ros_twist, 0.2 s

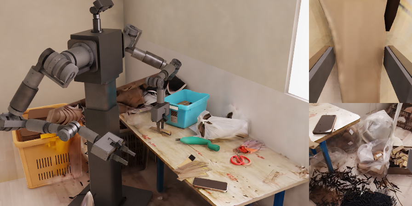R 366 -426 160, 93 -1 -37, -1 -100 1, 80. L 299 205 30, 0 0 -100, -22 -98 0, 40. Camera 947 -1675 927, -32 88 -34, 94 34 0

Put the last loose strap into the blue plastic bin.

right_twist: {linear: {x: 0.000, y: 0.000, z: 0.000}, angular: {x: 0.00, y: 0.00, z: 0.00}}
right_gripper: {position: 0.079}
left_twist: {linear: {x: 0.015, y: -0.004, z: 0.008}, angular: {x: 0.00, y: -0.03, z: 0.02}}
left_gripper: {position: 0.035}
